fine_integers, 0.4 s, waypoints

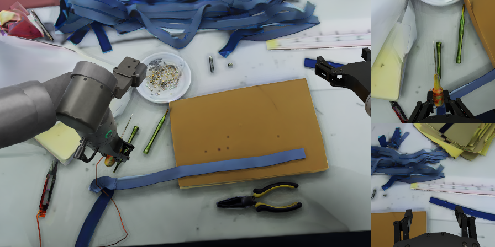R 466 -245 165, 80 7 -60, 10 -99 2, 72. L 363 162 58, 0 0 -100, -44 -90 0, 18. Camera 120 49 856, 34 -3 -94, -8 -100 0
46573,-24518,16537,-27819,-1582,-13936,7238,36291,16186,5756,-30593,7071,-47,1790

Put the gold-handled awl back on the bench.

46573,-24518,16537,-27819,-1582,-13936,7240,35775,19453,4051,-30792,6128,-8,387
